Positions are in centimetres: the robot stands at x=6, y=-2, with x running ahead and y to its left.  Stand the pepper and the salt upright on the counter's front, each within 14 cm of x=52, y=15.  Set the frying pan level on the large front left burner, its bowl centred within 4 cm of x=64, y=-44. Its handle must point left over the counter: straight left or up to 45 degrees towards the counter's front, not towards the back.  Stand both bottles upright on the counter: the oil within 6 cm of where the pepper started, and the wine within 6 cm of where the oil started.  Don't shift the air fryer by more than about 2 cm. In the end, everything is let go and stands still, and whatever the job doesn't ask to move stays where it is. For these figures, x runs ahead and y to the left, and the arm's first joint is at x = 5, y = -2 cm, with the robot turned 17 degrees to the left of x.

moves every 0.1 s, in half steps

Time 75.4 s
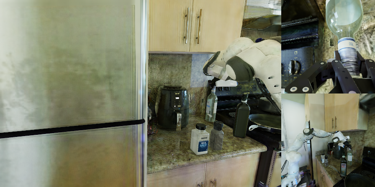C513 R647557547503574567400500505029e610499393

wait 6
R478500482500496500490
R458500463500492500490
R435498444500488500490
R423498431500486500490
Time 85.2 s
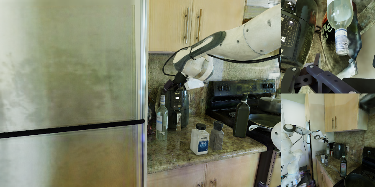C513 R543549476460574554419500441089e606487332

hold
hold
hold
hold
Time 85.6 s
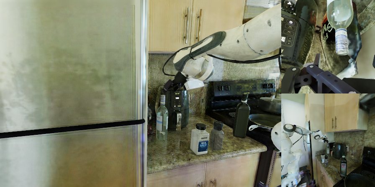C513 R543549476460574554419500441089e606487332

hold
hold
hold
hold
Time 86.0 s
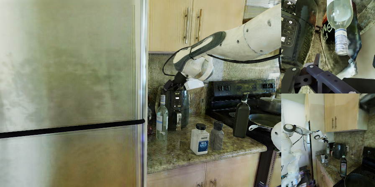C513 R543549476460574554419500441089e606487332

done
